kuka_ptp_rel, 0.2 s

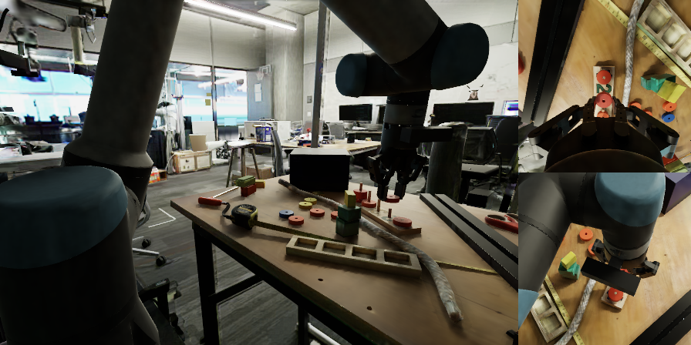R joints -201 -71 103 -123 -84 96, 592 -55 75, 5 10 -99, -89 46 0, 33. Camera -1 -319 250, 61 76 -21, 78 -63 -2

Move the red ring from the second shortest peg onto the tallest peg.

PTP_REL {A1 4.14, A2 1.65, A3 -3.97, A4 1.86, A5 -0.08, A6 4.16}
GRIP(0.0)
